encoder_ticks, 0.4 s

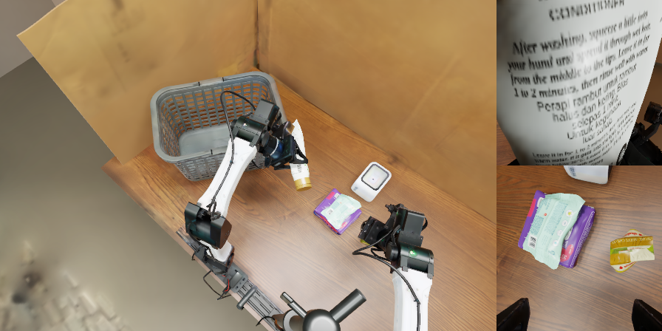R joints 24 94 87 -57 -9 14, 359 -58 224, 37 32 -87, 28 -93 -23, 68. L joints 16 91 99 -79 46 -31, 343 223 325, 43 -63 -65, 42 -50 76, 34. Camera -59 40 1150, 32 31 -89, 66 -75 -2
2325,3119,3043,1404,1946,2209,68,2231,3078,3178,1154,2576,1694,34

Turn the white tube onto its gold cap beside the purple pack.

2278,3236,3152,1342,1519,2238,68,2066,3143,3009,1141,2712,1952,29
